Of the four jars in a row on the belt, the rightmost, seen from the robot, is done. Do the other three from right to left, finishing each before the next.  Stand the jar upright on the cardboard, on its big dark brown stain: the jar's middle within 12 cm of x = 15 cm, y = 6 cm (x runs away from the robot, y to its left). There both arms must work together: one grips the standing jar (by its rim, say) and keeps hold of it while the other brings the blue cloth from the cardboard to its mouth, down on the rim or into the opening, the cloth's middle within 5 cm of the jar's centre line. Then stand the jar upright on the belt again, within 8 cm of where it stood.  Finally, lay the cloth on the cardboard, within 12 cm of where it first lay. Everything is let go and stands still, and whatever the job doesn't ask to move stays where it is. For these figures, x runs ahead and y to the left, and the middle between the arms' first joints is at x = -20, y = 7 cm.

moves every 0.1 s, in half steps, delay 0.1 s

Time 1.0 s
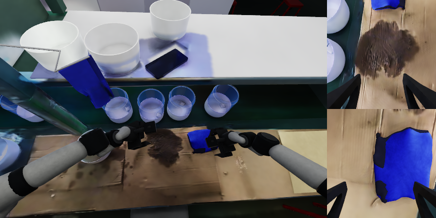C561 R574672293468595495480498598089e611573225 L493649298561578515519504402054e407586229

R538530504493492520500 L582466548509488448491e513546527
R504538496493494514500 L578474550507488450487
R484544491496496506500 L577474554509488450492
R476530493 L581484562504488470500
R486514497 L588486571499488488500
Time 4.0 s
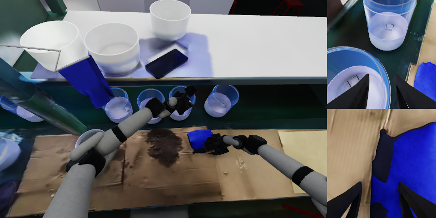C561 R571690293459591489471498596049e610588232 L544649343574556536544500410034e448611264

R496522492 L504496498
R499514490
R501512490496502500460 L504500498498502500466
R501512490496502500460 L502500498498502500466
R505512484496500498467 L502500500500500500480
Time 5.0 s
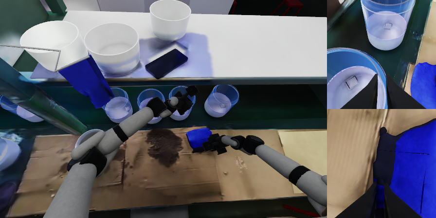C561 R570692293459591490471497596009e610589233 L545649343574557535543500410011e449611265

R503510486
R503510484
R505510486
R503510486
R501510486
R503510486
R503510486
R503510486
R503510486
R503510486
R503510486
R503510486
R503510486
R503494486 L500486498500500498490
R503480486 L498472496502500496490
R503446488 L501460480505504488490
R502416500 L506452470509506482493
R503386514 L506454452511510479494
R507374516 L507458438511514477494
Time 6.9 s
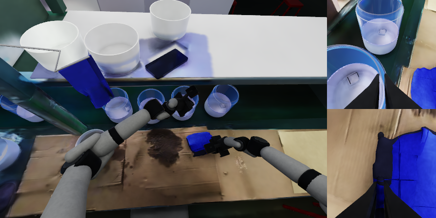C561 R570683289458590486470501596009e611582229 L546644337580550534539500408006e444611262

R505372510 L500472420507518484494
R506372508 L493486410502518492494
R506372508 L475492407500520498494
R505372510 L461490408500522498494
R503370510 L444490417500520498494
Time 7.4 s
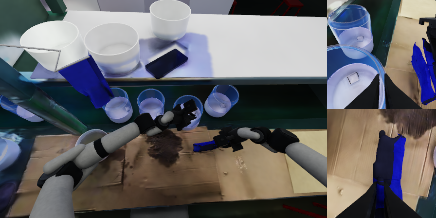C561 R570654289458590486471501596009e610566219 L543640316588543522524500403006e431612254

R502370508 L436492423502520498494
R502370506 L430494424500520498494
R500370506 L426496428502520498494
R494372504 L419496430502520498494
R488374503 L416498428502522500494
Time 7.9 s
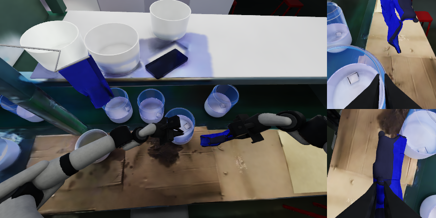C561 R570625290458590487471501596009e608557211 L527639297591542505506499400006e414602240

R456390504502502500492 L421508430501522510494
R428404504502504502492 L431516434503520518494
R394440501502504504492 L455516448503516518494
R382466502502506504492 L474512461505514516494
R374484502502506506492 L493516482505508514494e504474500
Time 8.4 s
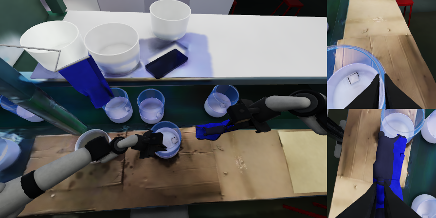C561 R556605291457590489477501597009e606554211 L510644281585552491490499400006e406590228

R376488502502506506492 L502522492503504510494e507486510
R376488502502504506492 L504518502504500504494
R376488502502504506492 L499516512
R382490500502504504492 L496514508
R390490498502504504492 L493512510
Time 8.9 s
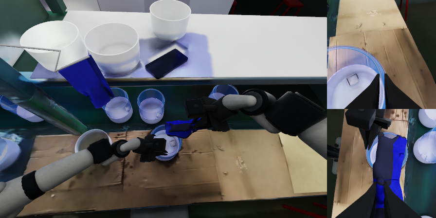C561 R527605293452587492485501599009e605557225 L511646278582556488486500401006e407588228

R414488498 L491512510
R436488497502500502492e474492537 L491512510e506484504
R468488500e483488513 L491512510e506484504
R490490501 L489510511502496504494
R498492500 L491510510
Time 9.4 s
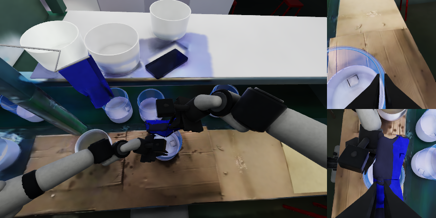C561 R511605292450586492486501599009e600558237 L512646278582555488485501401006e408586229

R500492500 L491510510
R500492500 L492510508
R498494500 L492510508
L494510508
L494510508
